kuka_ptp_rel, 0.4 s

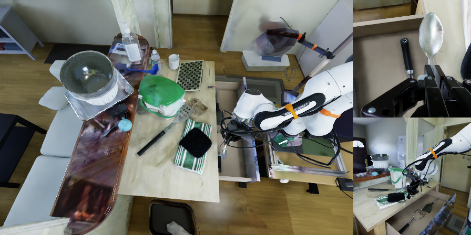R joints 11 -14 4 -148 40 141 82, 447 181 86, 13 44 -89, 99 -16 6, 9. Camera 706 513 1014, 5 -45 -89, -99 -11 0

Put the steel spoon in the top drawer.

PTP_REL {A1 5.32, A2 6.61, A3 -1.52, A4 -5.50, A5 13.89, A6 4.68, A7 -17.90}
GRIP(0.5)
